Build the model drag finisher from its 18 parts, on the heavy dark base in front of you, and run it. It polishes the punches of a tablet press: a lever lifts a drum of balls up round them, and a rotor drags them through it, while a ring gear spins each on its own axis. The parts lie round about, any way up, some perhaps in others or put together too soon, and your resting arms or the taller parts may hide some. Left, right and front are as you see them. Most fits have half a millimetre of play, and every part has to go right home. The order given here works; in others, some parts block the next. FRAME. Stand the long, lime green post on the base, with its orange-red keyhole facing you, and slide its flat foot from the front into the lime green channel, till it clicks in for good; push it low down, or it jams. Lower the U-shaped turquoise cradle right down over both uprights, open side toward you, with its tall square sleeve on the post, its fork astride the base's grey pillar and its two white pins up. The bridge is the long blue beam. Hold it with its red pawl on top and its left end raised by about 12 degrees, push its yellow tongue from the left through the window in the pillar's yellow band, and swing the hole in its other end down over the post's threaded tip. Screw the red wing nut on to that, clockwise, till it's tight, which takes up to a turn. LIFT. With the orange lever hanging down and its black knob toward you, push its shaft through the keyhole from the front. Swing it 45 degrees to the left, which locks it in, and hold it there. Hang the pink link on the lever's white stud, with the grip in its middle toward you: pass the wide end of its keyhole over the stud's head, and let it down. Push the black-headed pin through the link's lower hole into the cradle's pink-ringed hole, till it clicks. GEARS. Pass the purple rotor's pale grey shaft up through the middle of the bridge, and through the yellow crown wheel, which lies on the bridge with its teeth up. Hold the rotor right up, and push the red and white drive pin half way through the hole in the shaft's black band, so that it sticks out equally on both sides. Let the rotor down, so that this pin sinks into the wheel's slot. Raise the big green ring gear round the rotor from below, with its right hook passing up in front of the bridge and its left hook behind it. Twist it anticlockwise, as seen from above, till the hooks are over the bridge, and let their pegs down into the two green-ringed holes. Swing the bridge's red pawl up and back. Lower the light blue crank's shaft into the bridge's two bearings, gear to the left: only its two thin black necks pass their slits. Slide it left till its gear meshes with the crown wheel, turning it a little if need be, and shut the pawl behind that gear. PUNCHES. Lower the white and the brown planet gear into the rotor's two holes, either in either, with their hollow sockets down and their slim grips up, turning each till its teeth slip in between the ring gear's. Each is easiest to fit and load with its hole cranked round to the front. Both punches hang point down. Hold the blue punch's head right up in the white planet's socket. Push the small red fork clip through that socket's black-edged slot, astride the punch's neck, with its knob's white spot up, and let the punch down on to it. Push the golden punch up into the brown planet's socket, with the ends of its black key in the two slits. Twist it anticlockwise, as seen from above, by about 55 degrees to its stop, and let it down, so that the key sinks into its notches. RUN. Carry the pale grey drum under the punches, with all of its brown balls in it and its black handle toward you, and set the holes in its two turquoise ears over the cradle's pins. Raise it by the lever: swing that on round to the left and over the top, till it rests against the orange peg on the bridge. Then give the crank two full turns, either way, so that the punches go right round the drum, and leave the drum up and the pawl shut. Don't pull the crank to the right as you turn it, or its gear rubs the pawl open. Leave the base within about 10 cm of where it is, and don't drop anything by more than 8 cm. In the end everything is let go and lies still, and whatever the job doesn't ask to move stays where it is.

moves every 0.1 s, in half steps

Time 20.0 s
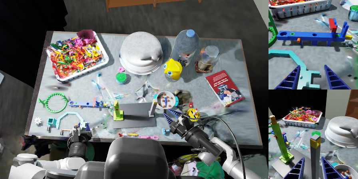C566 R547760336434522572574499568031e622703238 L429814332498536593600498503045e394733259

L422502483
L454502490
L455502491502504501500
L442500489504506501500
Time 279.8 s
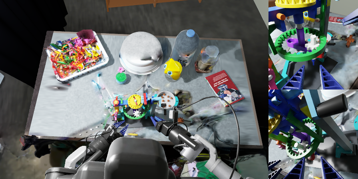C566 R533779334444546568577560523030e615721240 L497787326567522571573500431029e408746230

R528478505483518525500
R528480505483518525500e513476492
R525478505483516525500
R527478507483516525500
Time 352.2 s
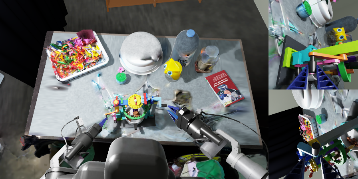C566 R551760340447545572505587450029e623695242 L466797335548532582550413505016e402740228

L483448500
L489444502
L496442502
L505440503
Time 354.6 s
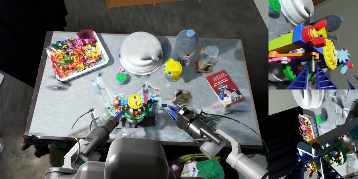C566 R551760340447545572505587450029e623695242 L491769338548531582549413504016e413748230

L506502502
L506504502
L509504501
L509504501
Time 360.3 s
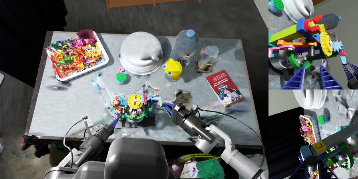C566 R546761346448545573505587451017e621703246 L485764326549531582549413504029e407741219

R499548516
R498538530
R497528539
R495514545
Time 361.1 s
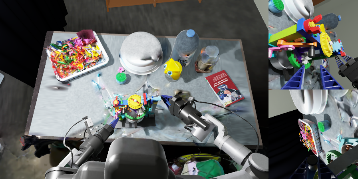C566 R545767361449546573505586450017e618704261 L485764326549531582549413504029e407741219

R497456532
R496450517
R497444508
R498454489
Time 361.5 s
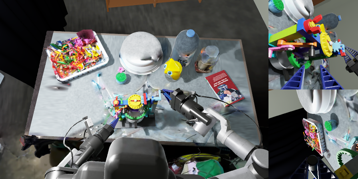C566 R545758364448545573505587451017e618698264 L485764326549531582549413504029e407741219

R500458478
R501466467
R503474461
R503486453
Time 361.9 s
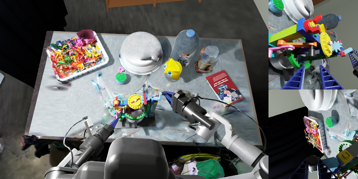C566 R545751357448545573506587451017e621694257 L485764326549531582549413504029e407741219

R502496451
R503512453
R504522456
R502536465
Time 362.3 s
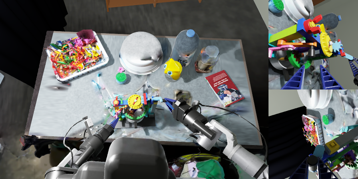C566 R546753348448545573506587451017e622697249 L485764326549531582549413504029e407741219

R500544471
R500550486
R499552494
R499544509
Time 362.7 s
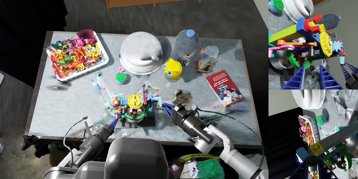C566 R546763346448545573505587450017e621703247 L485764326549531582549413504029e407741219

R497532518
R497524518
R498512511
R498506513
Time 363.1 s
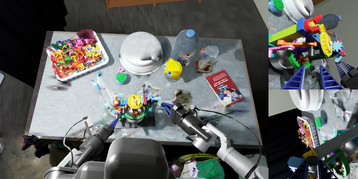C566 R546767349449545573505587450017e620707249 L485764326549531582549413504029e407741219

R497506515
R497504515
R498502513
R498502513
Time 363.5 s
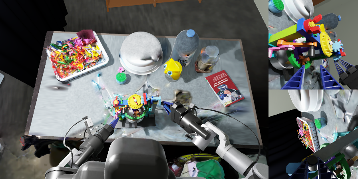C566 R545769351449545573506586450017e619707252 L485764326549531582549413504029e407741219

R498502511
R499500509
R497498508
R499498509
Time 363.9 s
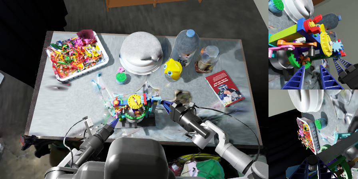C566 R545769353449545573506586450017e619708253 L485764326549531582549413504029e407741219

R498498506
R498498503
hold
hold
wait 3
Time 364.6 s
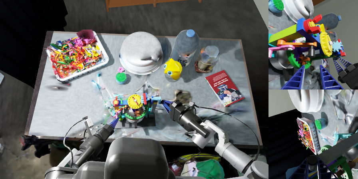C566 R545769353449545573506587450017e619708254 L485764326549531582549413504029e407741219

R499498502502498501516
R499498502502498501516
R503500499500500500511
R507508497
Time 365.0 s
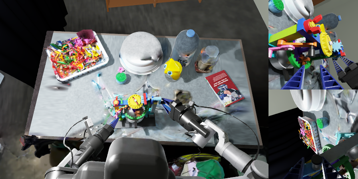C566 R545768353447544573505587451032e619707254 L485764326549531582549413504029e407741219

R504506498
R504504498
hold
hold
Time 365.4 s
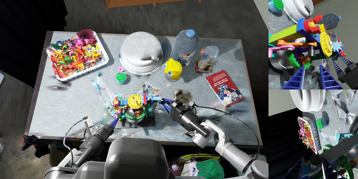C566 R545769353448544573505587451032e619707254 L485764326549531582549413504029e407741219

hold
R508494488
R516488480
R515486479
R508492488
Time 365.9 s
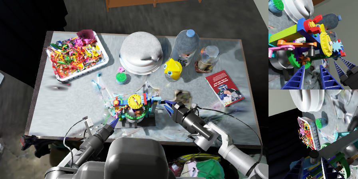C566 R548767350448544573505587451032e620704251 L485764326549531582549413504029e407741219

R505492489
R507490490
R507492490
R506494492
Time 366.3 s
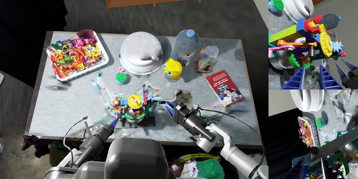C566 R549766348448544573505587451032e621702249 L485764326549531582549413504029e407741219

R504494491
R506492492
R503494495
R502496497
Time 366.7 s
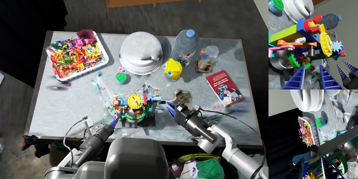C566 R550765347448544573505587451032e622701248 L485764326549531582549413504029e407741219

R502496494
R501496496
hold
hold
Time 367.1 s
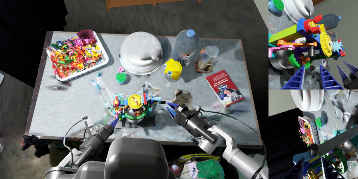C566 R551765346448544573505587451032e622701247 L485764326549531582549413504029e407741219

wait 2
R502526487
R502552472
R504562466
R504550473
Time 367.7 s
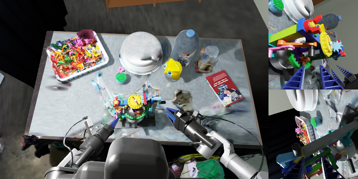C566 R551774341448544573505587451032e621706244 L485764326549531582549413504029e407741219

R504540481
R502524489
R502518489
R501520488
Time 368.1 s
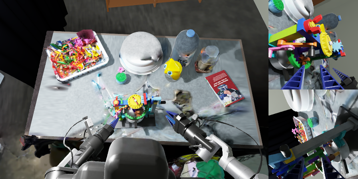C566 R551779338448544573505587451032e620709242 L485764326549531582549413504029e407741219

R501522488
R501518491
R500514493
R500512493
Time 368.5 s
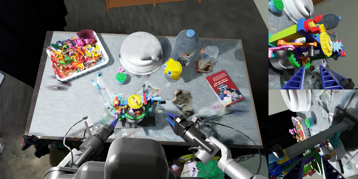C566 R551782337448544573505587451032e619711241 L485764326549531582549413504029e407741219

R500512493
R501510496
R501508496
R499508494
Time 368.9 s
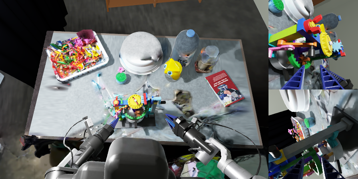C566 R552783336448544573505587451032e619712240 L485764326549531582549413504029e407741219

R498508496
R499504497
hold
hold
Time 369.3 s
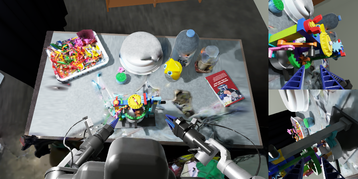C566 R551784335448544573505587451032e619712240 L485764326549531582549413504029e407741219

hold
hold
hold
hold
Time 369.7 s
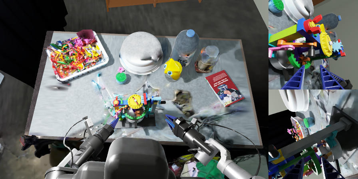C566 R551784335448544573505587451032e619712240 L485764326549531582549413504029e407741219

hold
hold
hold
hold
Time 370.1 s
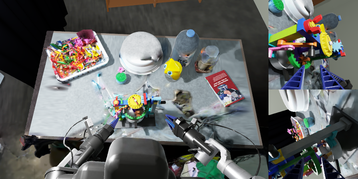C566 R551784335448544573505587451032e619712240 L485764326549531582549413504029e407741219

hold
hold
hold
hold
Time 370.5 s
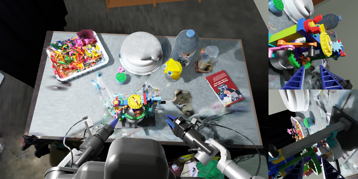C566 R551784335448544573505587451032e619712240 L485764326549531582549413504029e407741219

done
